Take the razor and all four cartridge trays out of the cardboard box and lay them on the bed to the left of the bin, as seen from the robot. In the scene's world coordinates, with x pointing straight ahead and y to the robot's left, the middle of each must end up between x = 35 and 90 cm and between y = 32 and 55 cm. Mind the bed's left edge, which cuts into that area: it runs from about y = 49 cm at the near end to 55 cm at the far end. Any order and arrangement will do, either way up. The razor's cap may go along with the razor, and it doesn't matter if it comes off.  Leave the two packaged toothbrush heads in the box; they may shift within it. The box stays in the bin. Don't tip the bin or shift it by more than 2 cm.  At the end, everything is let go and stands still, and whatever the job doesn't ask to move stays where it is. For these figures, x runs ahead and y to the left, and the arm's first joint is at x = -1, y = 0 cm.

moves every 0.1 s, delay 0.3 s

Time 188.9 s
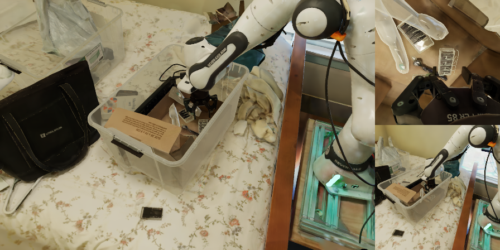C550 R511733459511598484599490504058e580590423

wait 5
R499504498
R497510496
R498521494499500500500
R498530492
R499535493
R499536494
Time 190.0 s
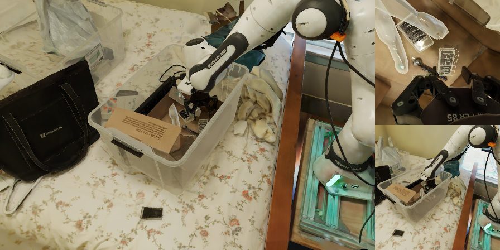C550 R511734458511598484599490504058e579591423

R499528495
R499520497
R498511498
R497505499
R497502499
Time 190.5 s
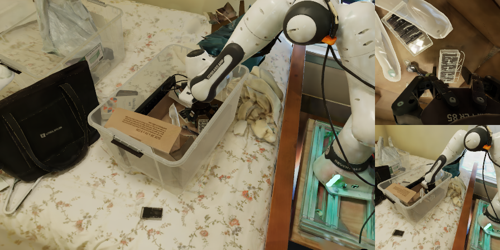C550 R513745456511598484599489504058e576595425

R497501499
R497501499
R497501499
R497501499
R497501499
R497501499
R497501499
R498501500500500500460
R498501501500500500460
R499501502500500500460
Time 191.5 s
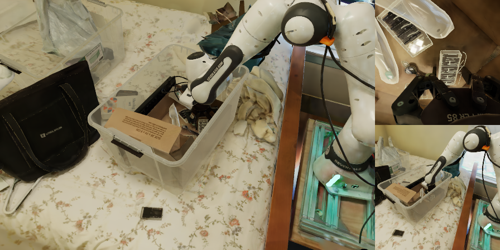C550 R513746456511598484599490504058e575596425

R499501502500500500460
R500501501500500500463
R500501501500500499465
R501501501500500499465
R501501501500500499465
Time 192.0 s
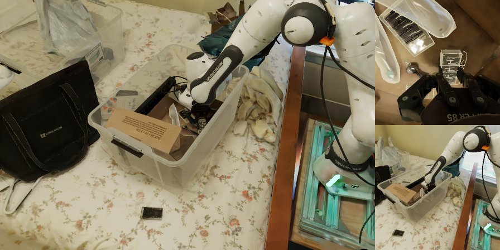C550 R512746455511598484599490504036e575596425

hold
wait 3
R501496501
R501491501
R500479502
R500468501
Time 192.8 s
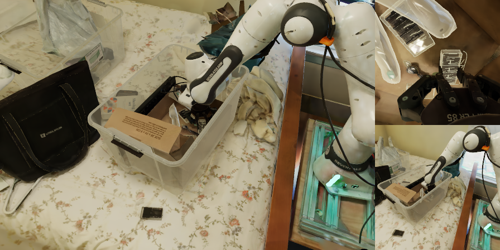C550 R512746456511598484599490505036e575596425

R500452500
R501439499
R503436498
R505438497
R507455495
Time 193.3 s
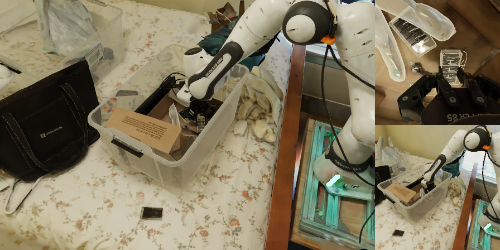C550 R510741458511598484599489504036e577595425

R508472493
R509485492
R510492491
R510492491
R508492492
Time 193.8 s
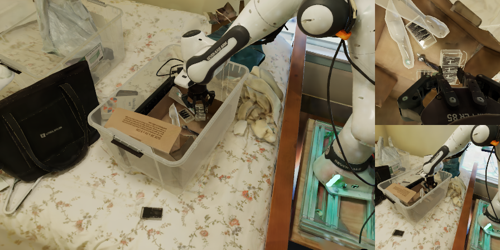C550 R509726459511598484599490504036e582588421

R507491493
R505491495
R503493497
R502496498
hold
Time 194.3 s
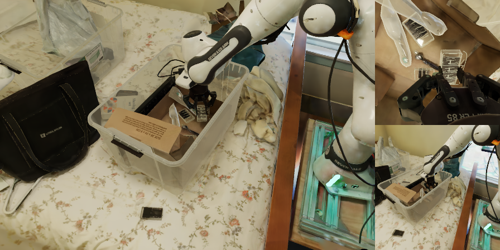C550 R511726458512598484599489505036e583587421

hold
R498502500
R498502501
R497502501
R497502501
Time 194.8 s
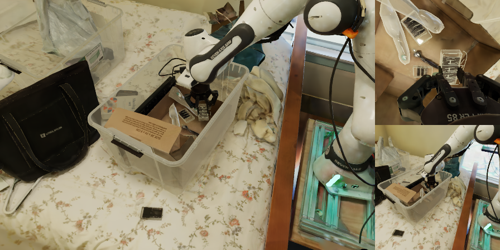C550 R512724457512598484599489505035e584585420

R497502501
R497502501
R497502501
R497502501
R498502501
R498502501
R498501501
R498501501
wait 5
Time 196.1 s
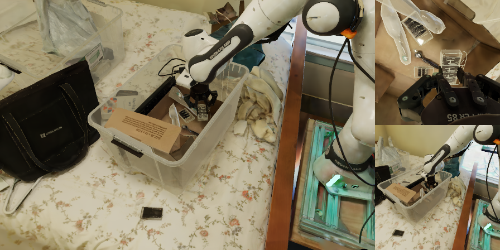C550 R511724457511598484599489504035e584585420

R501493500
R500486499
R498470496500501500490
R497455491501503500490
R496438481502506500490
R495427471503509500490
R495423461504512500490
R495424454504513500490
